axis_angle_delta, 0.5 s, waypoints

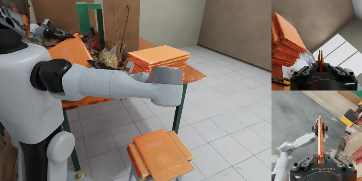R 341 -72 235, 11 98 19, 63 8 -77, 16. L 433 75 325, 6 -100 -5, -63 -8 77, 16. Camera -380 -614 590, 80 30 -52, 36 -93 1

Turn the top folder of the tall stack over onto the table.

right position: 1.8 4.5 -1.5; rotation: -0.16 0.87 0.46 13.6; gripper: 0.0
left position: 2.6 5.4 -3.8; rotation: -0.19 0.86 0.47 13.8; gripper: 0.0
